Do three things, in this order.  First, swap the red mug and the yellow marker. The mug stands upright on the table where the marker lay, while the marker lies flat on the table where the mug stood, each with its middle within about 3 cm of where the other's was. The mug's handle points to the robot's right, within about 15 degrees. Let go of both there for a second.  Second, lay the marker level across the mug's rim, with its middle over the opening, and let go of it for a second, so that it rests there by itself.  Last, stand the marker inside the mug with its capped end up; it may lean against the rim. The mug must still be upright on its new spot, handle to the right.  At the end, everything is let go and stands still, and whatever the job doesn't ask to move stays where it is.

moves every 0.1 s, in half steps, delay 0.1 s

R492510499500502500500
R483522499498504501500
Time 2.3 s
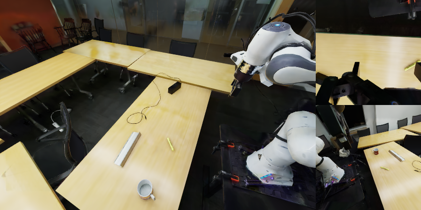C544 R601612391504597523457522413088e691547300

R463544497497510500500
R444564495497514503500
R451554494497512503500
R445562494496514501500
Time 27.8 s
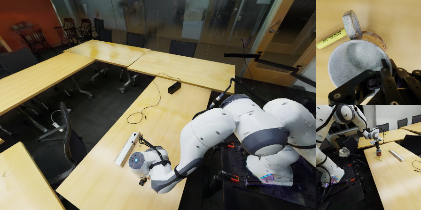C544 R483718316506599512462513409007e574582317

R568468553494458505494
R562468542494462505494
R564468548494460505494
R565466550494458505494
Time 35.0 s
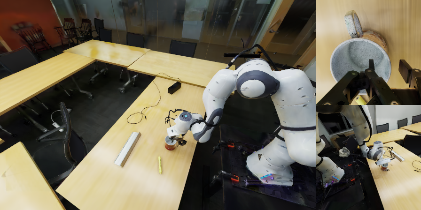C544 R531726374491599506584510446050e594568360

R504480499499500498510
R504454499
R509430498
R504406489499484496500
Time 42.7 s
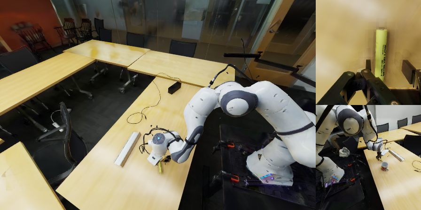C544 R503738342504600501600496506054e579589354

R481524495498500507500
R485522494
R489518496
R493510498
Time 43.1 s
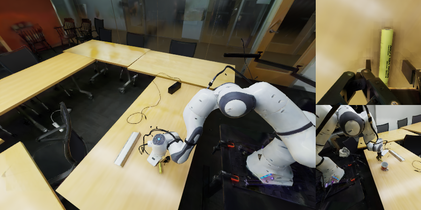C544 R501741341502600500600498508054e578591355

hold
R498496501
R501492502
R504494499
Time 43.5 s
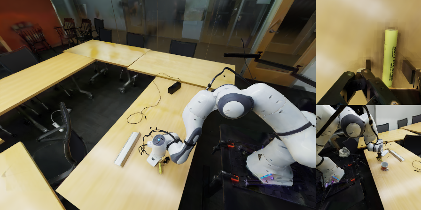C544 R500742341501600500600499507054e578593355

R504494499
R504494499
R504494499
R506494498
R504494499
R506494498
R506494500
R506494500
R506496500
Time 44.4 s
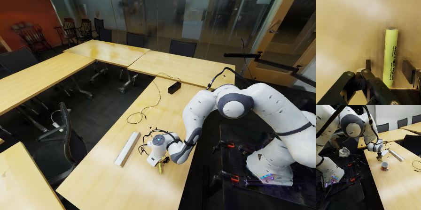C544 R500742341501600500600500506054e578593355

R506498500
R504498499
hold
hold
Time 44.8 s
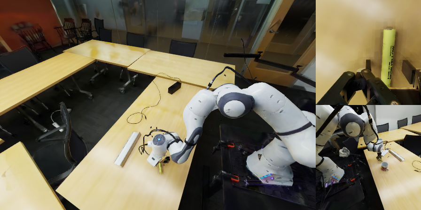C544 R501741341501600500600499506054e578592355

hold
hold
R498502501500500500460
R498502501500500500460
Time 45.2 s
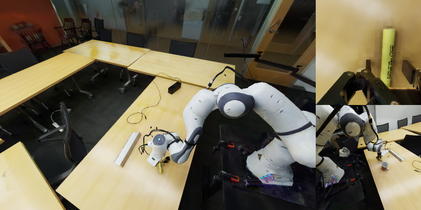C544 R501741341501600500600499506053e578592355

R498502501500500500460
R498502501500500500460
R498502501500500500469
R498502501500500500478
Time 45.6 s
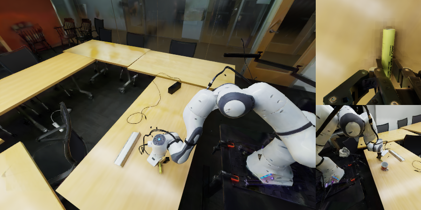C544 R501741341501600500600499506019e578592355

R498502501500500500486
R500502500500500500486
R499502498500500500486
R499502498
R499502498
R499502498
R499502498
R499502498
R499500498
R499500498
R499500498
hold
R498500501
R498488501
R498474501
R494448490500510500490
R490424482502518499490
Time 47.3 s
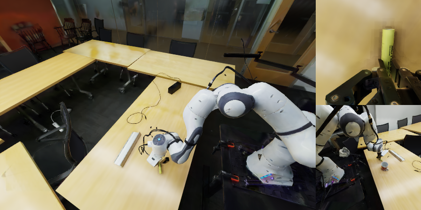C544 R500740340500600499600500506015e578591355

R484430459500524497490
R481442437502526496490
R478460421502528496490
R475478414502526496490
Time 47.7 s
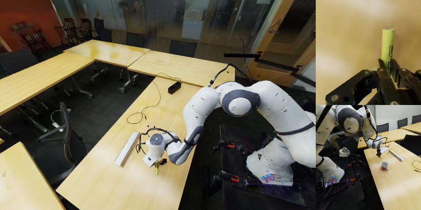C544 R495732334499600499600501495015e579587352

R468488412502526496490
R460492418502526496490
R468498446502520496490
R463504447502520496490
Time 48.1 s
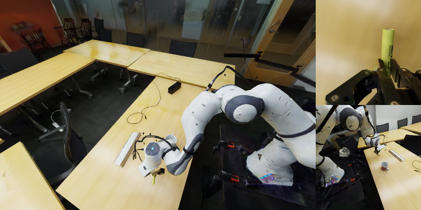C544 R491729320499600499599501483015e576587344

R461510444502522496490
R456512435502524496490
R453520425502524496490
R454524426502524499490
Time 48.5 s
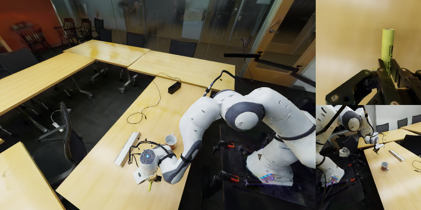C544 R486728310500600499596500473015e573589338

R460528443502522499490
R469538463502520499490
R477544482503518497490
R481546493502516496490
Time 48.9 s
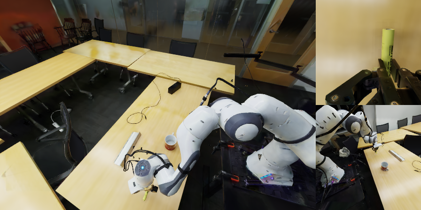C544 R481731300499600499593500464015e571595331

R486544499502514496490
R488540502500510497490
R493534504502508499490
R494526505502506499490
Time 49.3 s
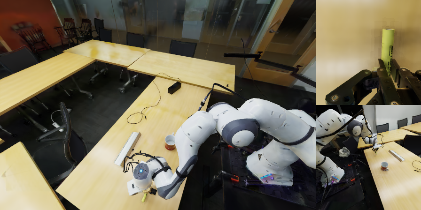C544 R480736299500600499591499459015e569600329

R494522505
R493522504
R494522502
R494522502
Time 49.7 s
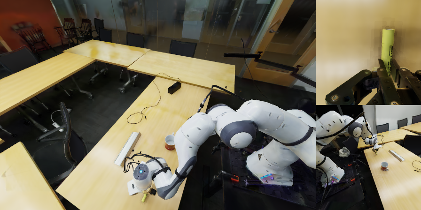C544 R480738299500600499591499458015e569602329

R494518502
R494516502
R495512504
R495510504
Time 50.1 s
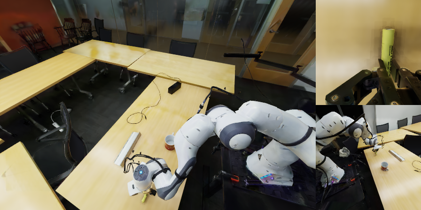C544 R480740299501600499591499458015e569603329

R495508504
R495508504
R496508501
R497506500
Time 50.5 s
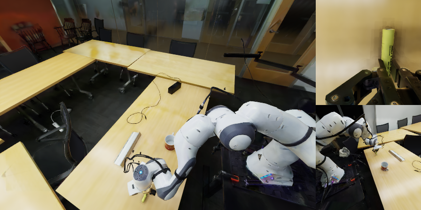C544 R480740299501600499590499457015e569604328

R497504500
hold
hold
hold
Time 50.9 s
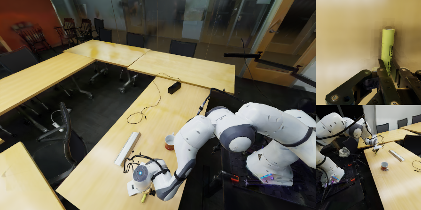C544 R479741299500600500590499456015e568604327

hold
R501498502
R501498502500500500540
R501498502500500500540
R503498500500500500540
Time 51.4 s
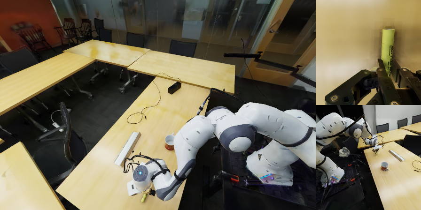C544 R479741299500600500590500456021e568604327

R503496500500500500533
R502496499500500500523
R502496499500500500514
R502500499500500500505
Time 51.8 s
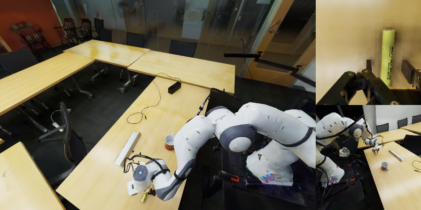C544 R479741299500600500590500456056e568604327

R502502499
hold
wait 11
R500500500500500500460
R500500500500500500460
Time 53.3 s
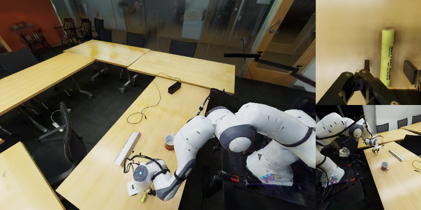C544 R479741299501600500590499456057e568604327

R500500500500500500460
R500500500500500500460
R500500500500500500465
R500500500500500500475
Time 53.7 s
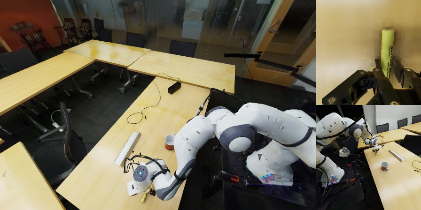C544 R479741299501600500590499456021e568604327

R500500500500500500484
R500500500500500500486
R500500500500500500486
R500500500500500500486
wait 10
R501486502
R503472503
R512448521500510500490
R522424539500518500490
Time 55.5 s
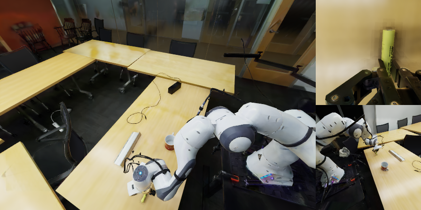C544 R479741299500600500590499456015e569603328

R538396567500532500490
R555374590502542499490
R570366605500548497490
R566396578500536497490
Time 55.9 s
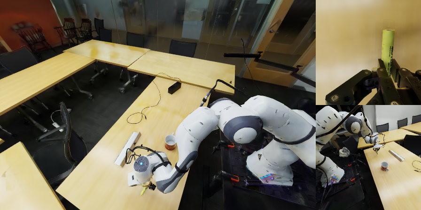C544 R481730307500600499583500444015e571593331

R574400579500538497490
R572420570502536499490
R572430573502538499490
R569436576500536500490
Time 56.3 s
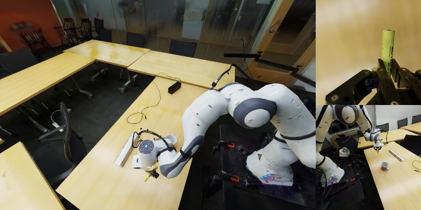C544 R487717320501600499571499429015e577579337

R556448557500528500490
R556456560500528500490
R556464563500530500490
R558466569501532502490
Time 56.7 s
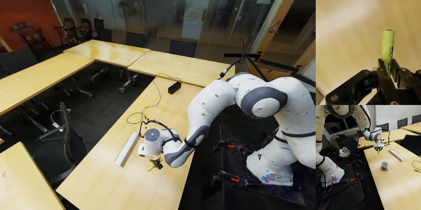C544 R494712331501600499559499419015e583571341

R548470557501526502490
R550474560501526502490
R551478561500526500490
R554480570500530500490
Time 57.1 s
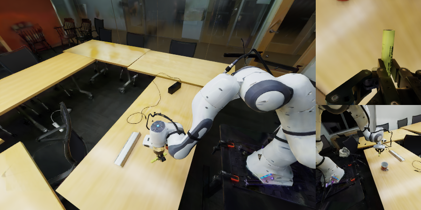C544 R500710342501600499547499412015e587567344

R545482556500524500490
R545482559501524502490
R546482561501526502490
R551482567501530502490
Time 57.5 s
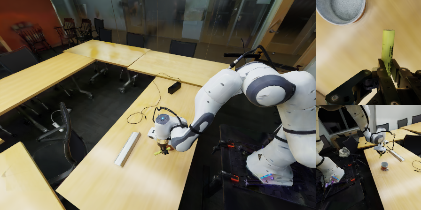C544 R506710353501600499536499407015e590564347

R543484555500524500490
R545484556498524501490
R545484559498526501490
R548484567501528502490
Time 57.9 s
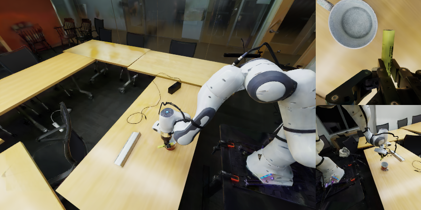C544 R512710364501600499523499403015e593562350

R539484553501522502490
R539488553501526502490
R538490549498528501490
R535492541498526501490
